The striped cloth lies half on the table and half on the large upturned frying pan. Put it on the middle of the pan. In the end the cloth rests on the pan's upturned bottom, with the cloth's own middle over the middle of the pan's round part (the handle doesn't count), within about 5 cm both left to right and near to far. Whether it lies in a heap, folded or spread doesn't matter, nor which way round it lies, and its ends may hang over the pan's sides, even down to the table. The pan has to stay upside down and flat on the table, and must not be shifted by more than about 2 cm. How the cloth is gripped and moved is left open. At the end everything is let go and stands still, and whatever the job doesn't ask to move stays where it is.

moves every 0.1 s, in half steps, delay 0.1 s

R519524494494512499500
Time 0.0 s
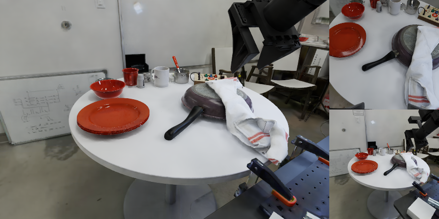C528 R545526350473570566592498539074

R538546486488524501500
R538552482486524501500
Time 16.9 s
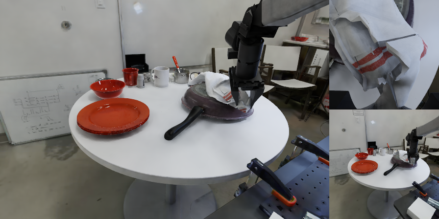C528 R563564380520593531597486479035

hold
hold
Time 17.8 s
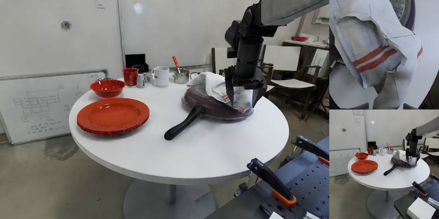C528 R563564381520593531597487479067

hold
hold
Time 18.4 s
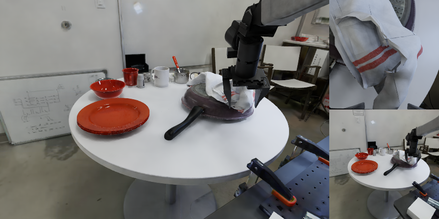C528 R563564381520593531597487479074

R493468485
R488434475502498500500
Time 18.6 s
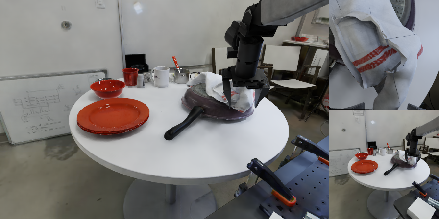C528 R563564381520593530597486479074

R486408475510494503500
R488384483521490506500
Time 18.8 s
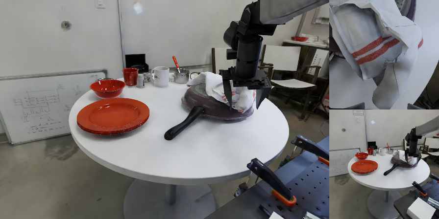C528 R562562376520594526597484481074

R497372488531482509500
R503378486535476512500
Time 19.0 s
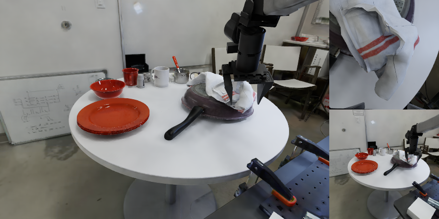C528 R561556376519593531597487482074

R510398479533468511500
R517422468527464511500
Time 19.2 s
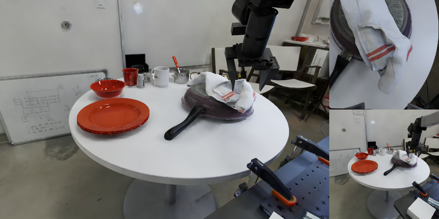C528 R560544376512589545599493487074

R521434466525460511500
R527434469527460509500
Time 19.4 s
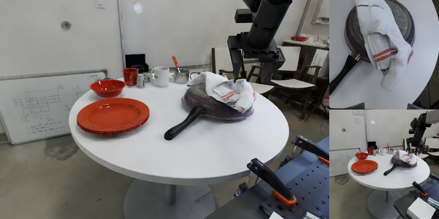C528 R561539375504585552600498496074

R521450474520470506500
R512470479510480503500
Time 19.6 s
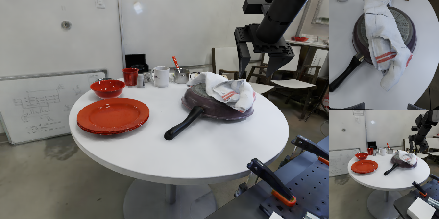C528 R562535374500583556600499501074

R506490484504488500500
R509498487502492500500
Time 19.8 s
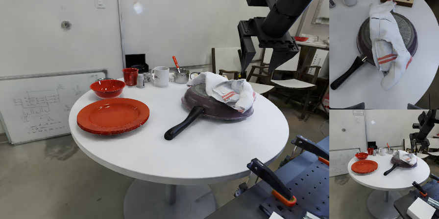C528 R562533373496581558600500506074

R511498487
R513496487
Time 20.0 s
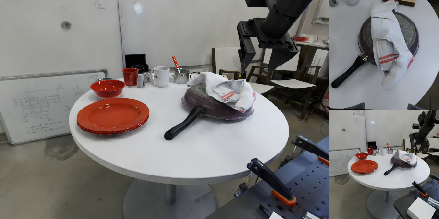C528 R562534373495581558600501508074

R511492489
R507488495
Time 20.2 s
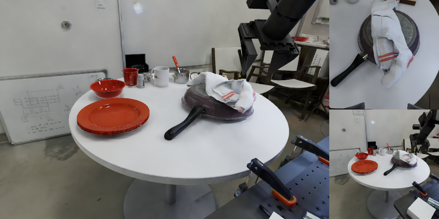C528 R563534372495582558600501508074

R502492498
hold
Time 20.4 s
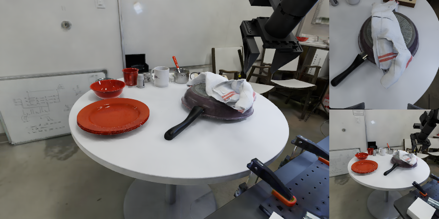C528 R563533372494581559600500509074

R502504498
hold
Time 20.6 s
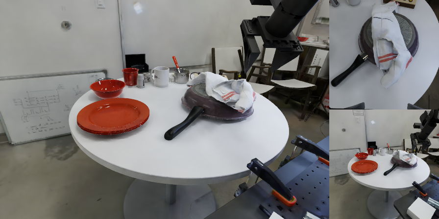C528 R563533372494581559600500509074

hold
hold
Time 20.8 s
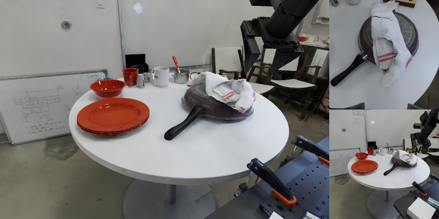C528 R564533372494581559600500509074

hold
hold
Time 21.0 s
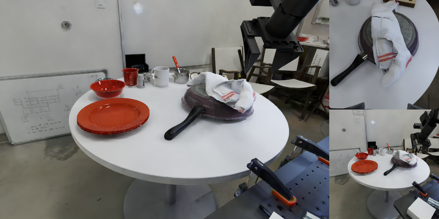C528 R564533372494581559600500509074

hold
hold
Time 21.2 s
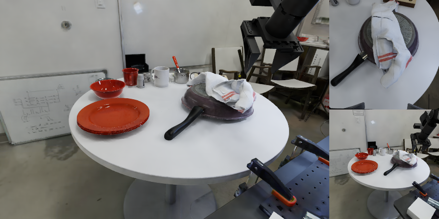C528 R564533372494581559600500509074

hold
hold
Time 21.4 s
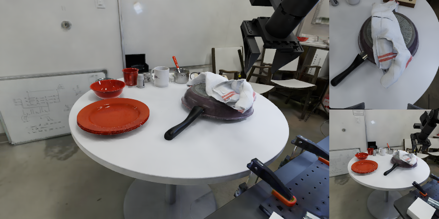C528 R564533372494581559600500509074

hold
hold
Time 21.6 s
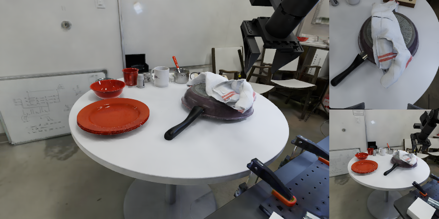C528 R564533372494581559600500509074

hold
hold
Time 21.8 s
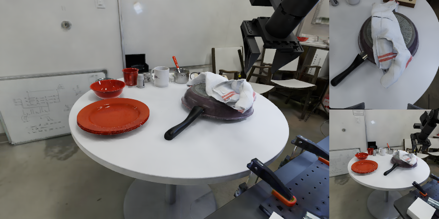C528 R564533372494581559600500509074

done
